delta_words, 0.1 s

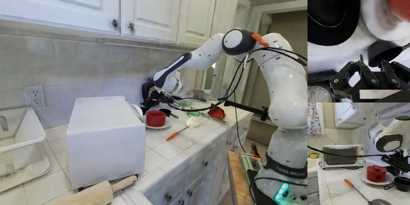R -37 378 1031, -53 84 14, -60 -25 -76, 40. Camera 417, 2 30 95, 100 -6 0

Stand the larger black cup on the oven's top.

R left 5 down 2 away 5 tipaway 0 close 1
